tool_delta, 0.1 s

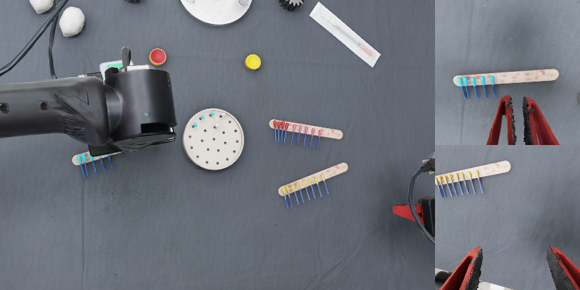R 455 593 -29, -19 98 6, 97 18 18, 49. L 25 646 75, -1 100 1, 98 1 21, 13. Camera 719, 24 97 10, 97 -24 0

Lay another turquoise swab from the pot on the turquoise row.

R500500500500500500501 L486536495486539522499
